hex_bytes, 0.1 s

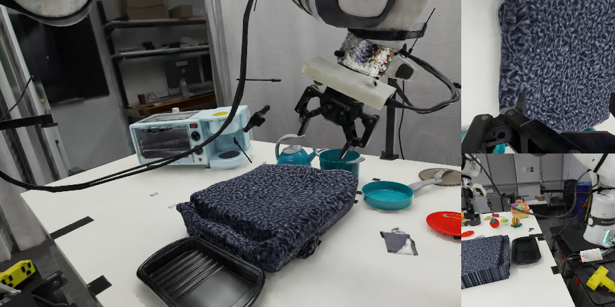R 154 196 575, -37 88 30, -69 -47 55, 88. Camera 394, -5 31 95, 99 15 0

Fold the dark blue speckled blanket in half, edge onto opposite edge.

80084C7888667FC804000
